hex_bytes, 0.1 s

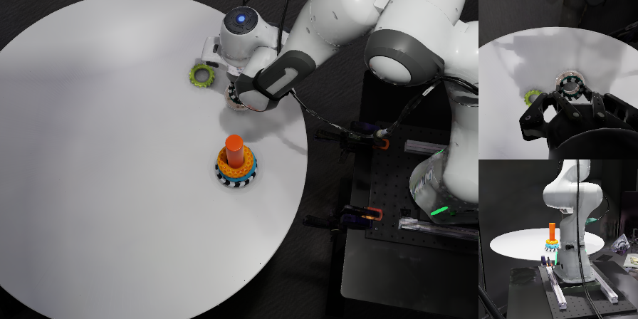R -1 1445 626, 0 100 0, 54 0 -84, 60. Camera 1489, 0 96 29, 100 0 0

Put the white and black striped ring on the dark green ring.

7FA7FB80580A7F8800C60
